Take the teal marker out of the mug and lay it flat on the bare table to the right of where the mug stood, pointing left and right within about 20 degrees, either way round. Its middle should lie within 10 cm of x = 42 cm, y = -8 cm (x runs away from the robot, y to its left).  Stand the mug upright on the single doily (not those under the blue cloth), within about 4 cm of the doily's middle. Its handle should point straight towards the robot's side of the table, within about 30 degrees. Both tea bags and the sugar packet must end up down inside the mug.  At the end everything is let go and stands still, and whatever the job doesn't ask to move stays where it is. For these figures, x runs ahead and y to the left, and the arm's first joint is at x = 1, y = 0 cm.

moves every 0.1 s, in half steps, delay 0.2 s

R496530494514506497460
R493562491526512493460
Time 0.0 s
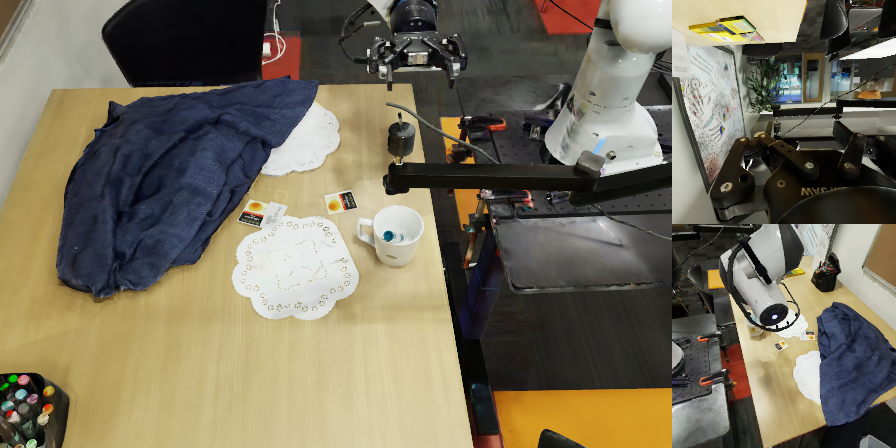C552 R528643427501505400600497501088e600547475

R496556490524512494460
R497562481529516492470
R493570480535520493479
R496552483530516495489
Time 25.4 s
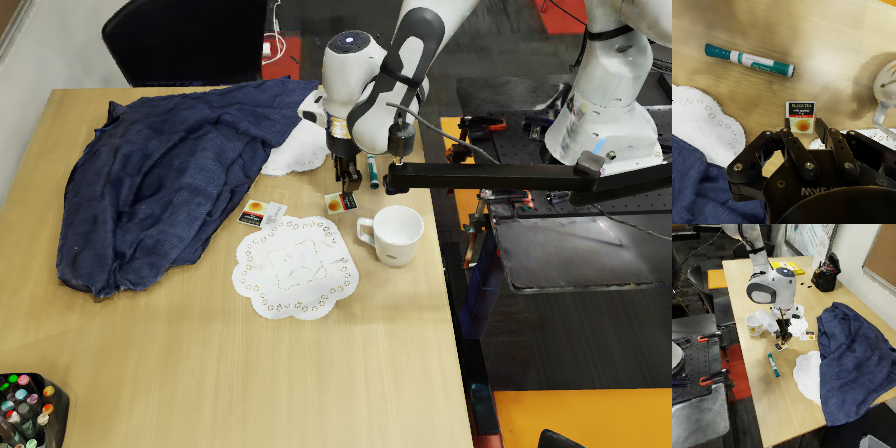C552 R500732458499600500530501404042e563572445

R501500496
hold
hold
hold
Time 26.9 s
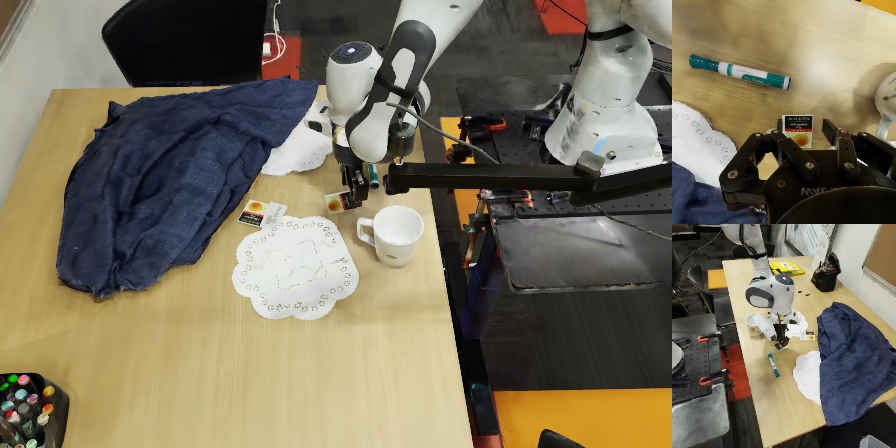C552 R504738458502600499529498404063e560576444

R495520507
R495520507500498504500
R493516506
R492510503
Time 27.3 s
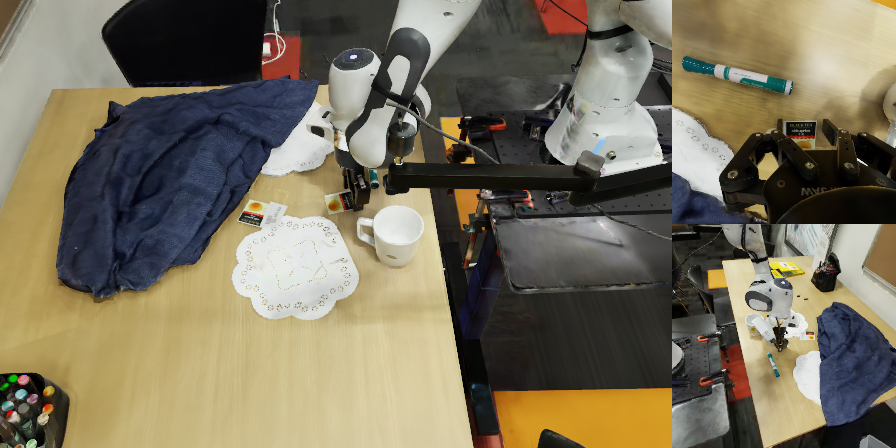C552 R505741458502600499530498405063e558578445

R490504503501500507500
R491502501501500507500
R493502501502500505500
R492502503
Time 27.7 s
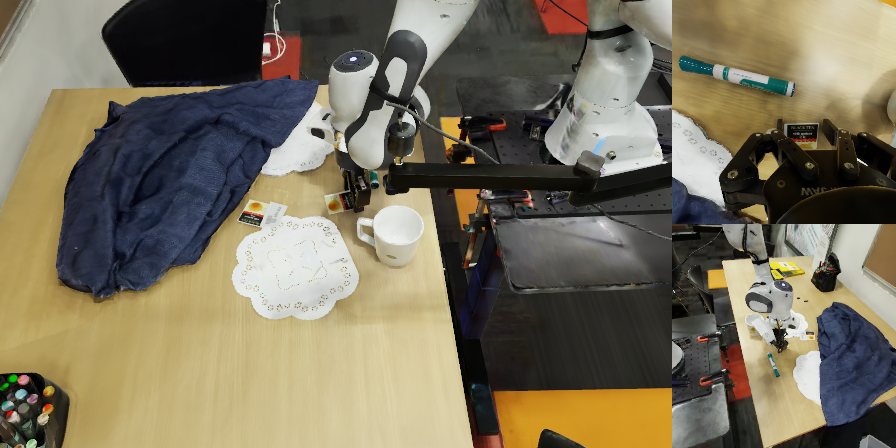C552 R505743459502600499530498405063e557579445

R494502504
R497502503
hold
hold
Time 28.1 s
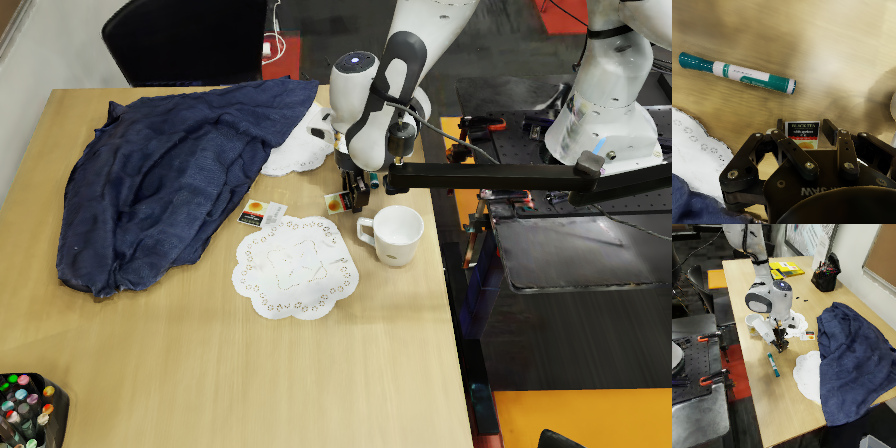C552 R504743459501600499530499405063e557579446

hold
hold
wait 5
R504500501500500500460
R502500501500500500460
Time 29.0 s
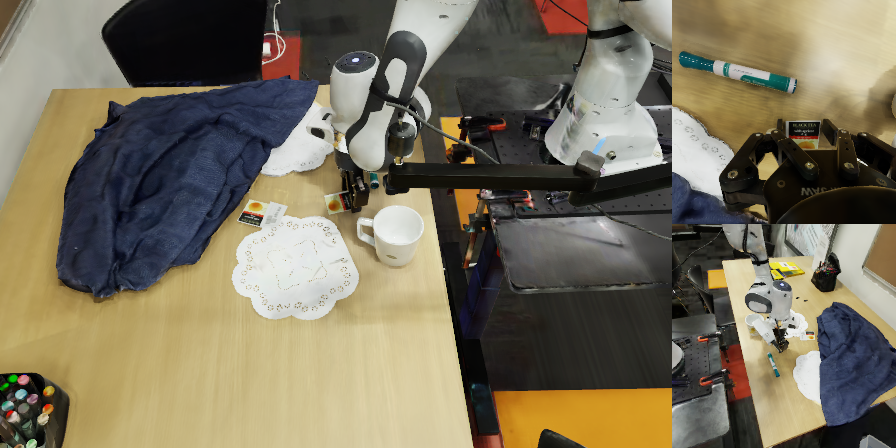C552 R504743459500600499530499405063e556579446

R504502501500500500460
R508500501501500498460
R508500501501500498460
R508500501501500498460
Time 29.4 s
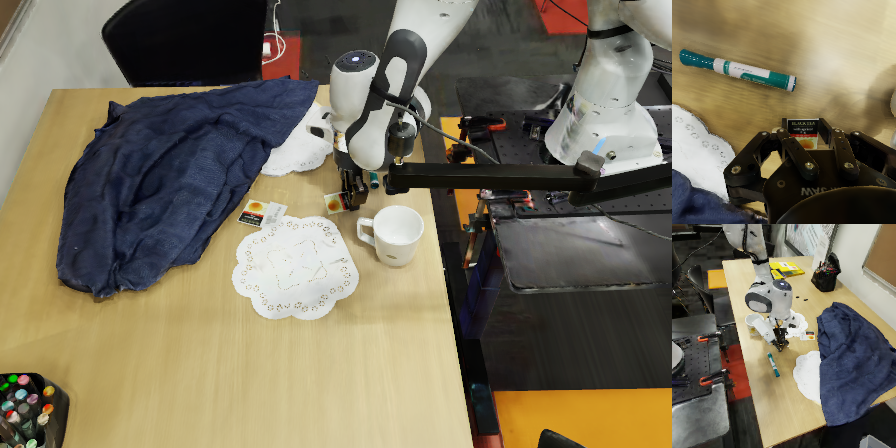C552 R503742459499600499530500405050e557579446

R508500501
R508500501
R508500501
R508500501
R508500501
R508500501
R508500501
R508500501
R508500501
R510454502502506484490
R513410501504512467490
R519374484505518455490
R521352459504522452490
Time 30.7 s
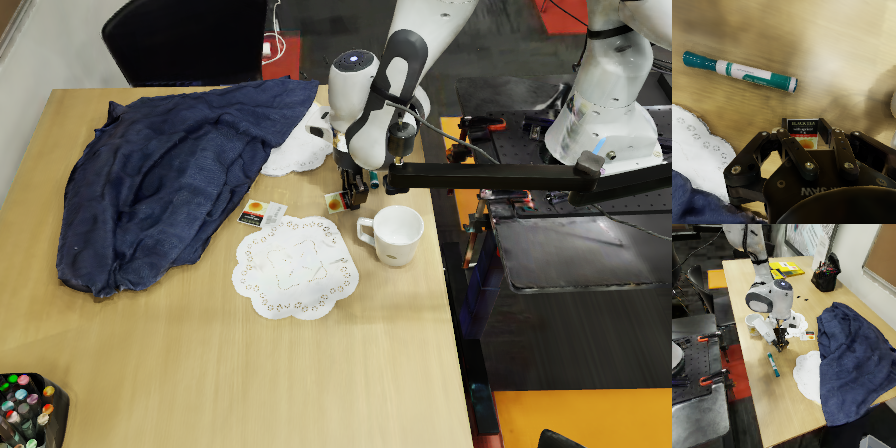C552 R504741460503600500530499405050e558578445

R536356432502524451490
R551370421503526449490
R559382416506526448490
R561390417506524447490
